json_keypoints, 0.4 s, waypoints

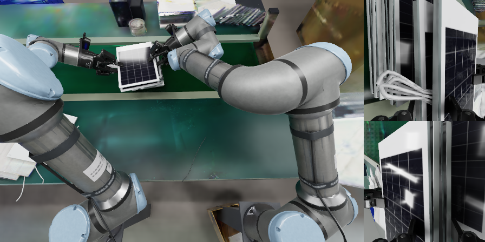R 679 157 147, -20 79 -58, 13 -56 -82, 46. L 640 314 147, 19 -80 -57, 13 -55 82, 45. Camera 78 -4 753, 43 2 -90, 3 -100 -1
{"right": {"points": [702.7, 61.7, 216.2, 674.7, 175.4, 174.0, 683.6, 138.1, 119.8]}, "left": {"points": [617.5, 409.4, 215.8, 644.8, 295.6, 174.1, 636.1, 331.5, 120.8]}}

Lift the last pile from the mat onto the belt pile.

{"right": {"points": [737.5, 53.3, 218.1, 715.0, 156.2, 159.2, 718.0, 141.7, 138.3]}, "left": {"points": [661.4, 401.4, 218.3, 683.3, 298.0, 160.2, 680.3, 311.8, 139.8]}}
